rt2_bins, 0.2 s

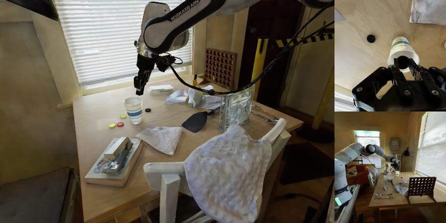R 783 306 155, 30 14 -94, -47 88 -2, 29. Camera 167 734 441, 64 -61 -47, -71 -70 -6

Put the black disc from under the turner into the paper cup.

0 131 132 127 129 127 122 255
